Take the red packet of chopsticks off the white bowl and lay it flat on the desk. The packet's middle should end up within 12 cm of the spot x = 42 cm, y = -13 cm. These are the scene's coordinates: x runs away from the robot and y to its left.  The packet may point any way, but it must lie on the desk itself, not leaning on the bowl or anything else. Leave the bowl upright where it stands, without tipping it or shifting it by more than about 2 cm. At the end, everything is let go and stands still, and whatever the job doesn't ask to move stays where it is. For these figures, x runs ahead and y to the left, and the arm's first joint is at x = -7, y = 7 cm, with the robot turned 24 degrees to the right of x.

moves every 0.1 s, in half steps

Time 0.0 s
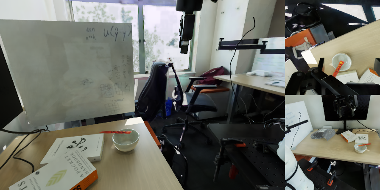C519 R533505373500598518480518404088e650427334

R479520508498504499500
R458538517497506501500
R436554525495510501500
R444548525496510500500
R437548528494510499500
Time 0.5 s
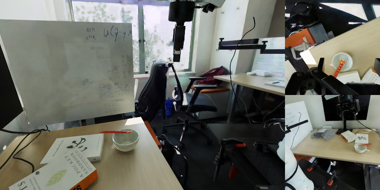C519 R528513376501599517479517404088e643426336

R428548528493512500500
R420552530492514502500
R433540523494512503500
R432544525495512501500
R429546526495512501500
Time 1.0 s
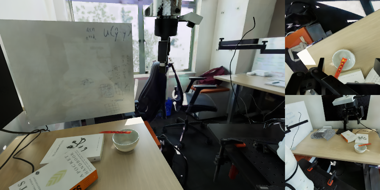C519 R518522380501599514474514405088e629425339

R423554529492514502500
R435542524494512503500
R434548526495512501500
R429550526495512501500
R424556527492514502500
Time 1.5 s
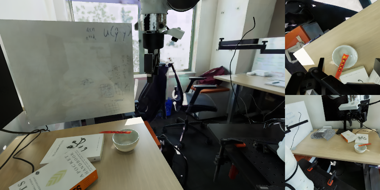C519 R510531384502599512469512406088e617426342

R435546524495512501500
R434550526495512501500
R431554527495512501500
R423560529494514503500
R436546525494512503500
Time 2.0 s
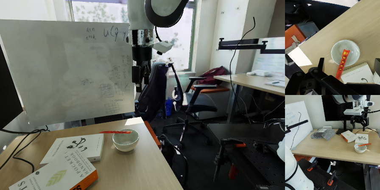C519 R499543388503600508464508407088e602431346

R434552526495512501500
R431554527495512501500
R425562530494512503500
R435550524496512502500
R434554526495512501500
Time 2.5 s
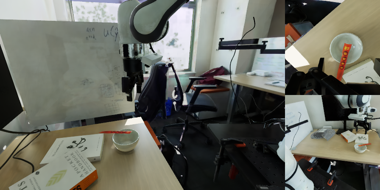C519 R490554391503600505459506409088e590437350

R431556527495512501500
R425562530494514503500
R436550525495512504500
R435556524495512504500
R430560524494512503500
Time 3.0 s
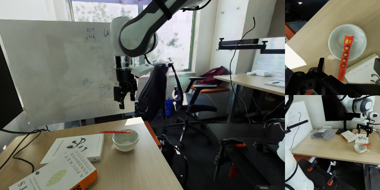C519 R482564395503600502454503411088e579445354

R426562524494512503500
R434554522495510501500
R441550518496510502500
R445542514496508502500
R450534510496506502500
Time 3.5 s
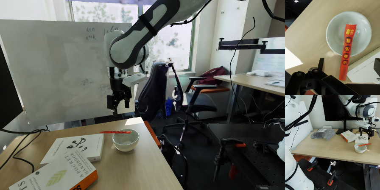C519 R474575399503600501451502413088e571455357

R454528510496506502500
R460524509496506502500
R465518508496506502500
R469516505496506502500
R473512503496504502500
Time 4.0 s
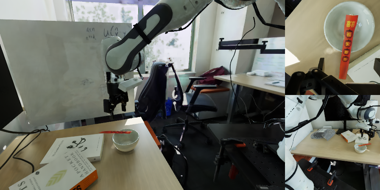C519 R470579401503600500450502413088e567460358

R473512503497504501500
R473512503497504501500
R478508501496504500500
R482504499496504500500
R487500499496506500500
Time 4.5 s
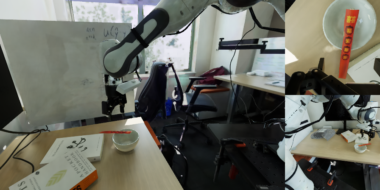C519 R467582402502600501450502413088e565463359

R488496497496506500500
R490496497496504500500
R491496495496504500500
R493498496
R497498498
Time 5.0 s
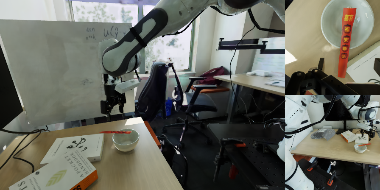C519 R466581401502600499449500414088e565464360

R498500499
hold
hold
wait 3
R486524508
R471550513
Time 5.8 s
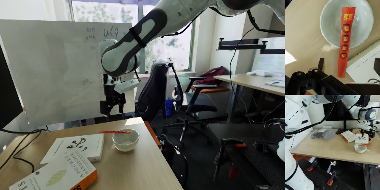C519 R466582401502600499449500414088e564466360

R458574520
R461594519498500499500
R468602516
R471602513
R478582510
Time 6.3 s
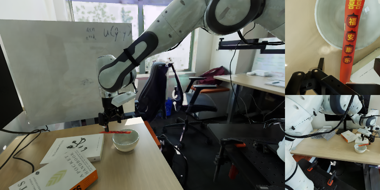C519 R462599403504600497448500415088e558479363

R479562508
R480534507
R482514508
R483502506502500504460
R485498505502500504460
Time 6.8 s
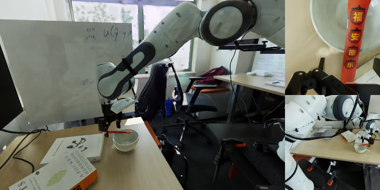C519 R461605404505600497448500415081e557485364

R491498504502500504460
R494500503501500503460
R495502501501500503460
R495502501501500503460
R496502502502500501460
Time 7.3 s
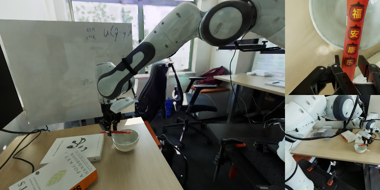C519 R460605404504600497448500415034e557485364

R497502501502498501462
R499502502502498501471
R500500500500498500475
R500500500500498500475
R503500499500498500475
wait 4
R502482501
R502464501
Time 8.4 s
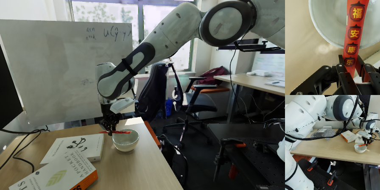C519 R459605404503600498448500414025e557485364

R500422500
R502382501
R508396498
R516424496
R525462494500500493490
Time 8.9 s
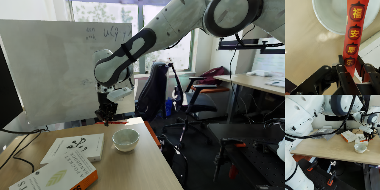C519 R456591405500600498448499414025e558479363

R529488494500500493490
R529496494500500493490
R524492495500500493490
R518488497
R514484499
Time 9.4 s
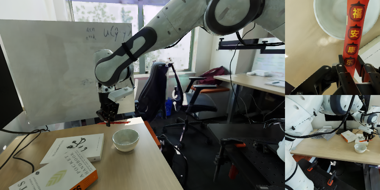C519 R458591404502600497448499414025e559478363

R509488501
R506494501
hold
R501504503
R499504502
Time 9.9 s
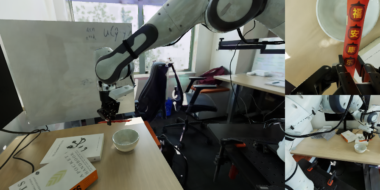C519 R460589404504600497449500414025e559476363

R496504502
R496502502
R496502502
R496502502
R496502502
R495502501
R495502501
R510502476503500506490
R525500450506500510490
R542498425506500513490
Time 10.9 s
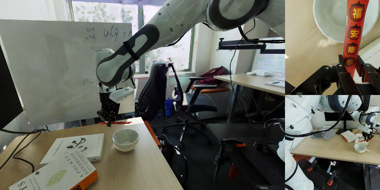C519 R460591401501600499449500414025e560474361

R544490433507502509490
R555484430507502509490
R562482430507502511490
R568484424508500514490
R559486439506500510490
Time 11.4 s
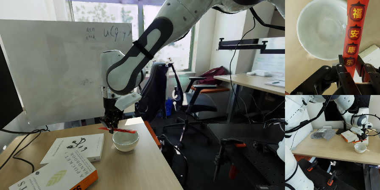C519 R465591390495600503449500414025e564464355

R562488434506500510490
R561490431506502513490
R563492423508502514490
R554492439506500510490
R555492435507500511490
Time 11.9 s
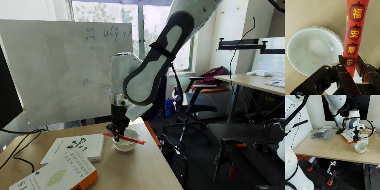C519 R474592376488599507449500414025e569455347

R555494435506500513490
R560498426508500514490
R549496440506500510490
R548500438506500510490
R548504438505502512490
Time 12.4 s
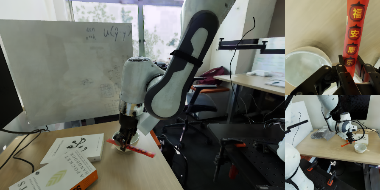C519 R481594364482598512449501414025e571451339

R553510429506502513490
R544506445504500509490
R543514442501500505490
R541520443
R543530439
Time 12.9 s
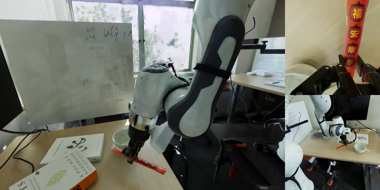C519 R488598353479597514448501414025e572450331

R532524454
R524536463
R517544475
R513550482
R509550484
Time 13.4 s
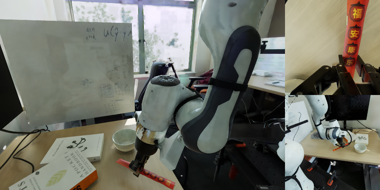C519 R494605345479597514449501414025e571452326

R506544485
R502536485
R498528487
R494524490
R492524493
